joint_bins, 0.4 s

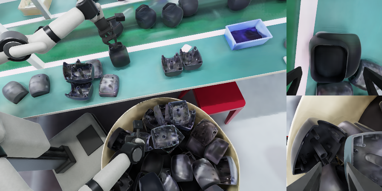R joints -37 70 -52 -92 32 35 -65, 358 -308 -63, -17 52 -84, 70 -53 -48, 36. L joints -69 -21 30 -30 -82 76 -84, 603 96 141, 13 -29 -95, -33 -91 24, 90. Camera 408 -480 752, 18 36 -92, 77 -63 -10

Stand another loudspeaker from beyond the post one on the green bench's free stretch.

110 149 126 107 140 138 127 103 142 124 129 91 129 127 149 254
